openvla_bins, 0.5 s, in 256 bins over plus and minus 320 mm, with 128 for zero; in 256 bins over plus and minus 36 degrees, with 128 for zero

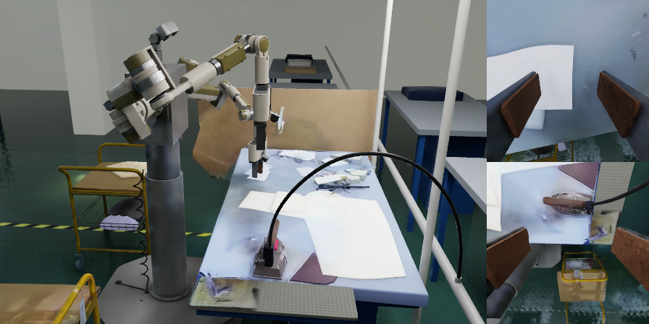R 57 -65 1475, 1 94 34, -8 34 -94, 84. L 69 54 2291, 0 94 35, -41 32 -86, 58. Camera 869, 0 -94 -34

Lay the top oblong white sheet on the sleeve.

128 128 128 128 128 128 255 126 132 130 128 128 128 165
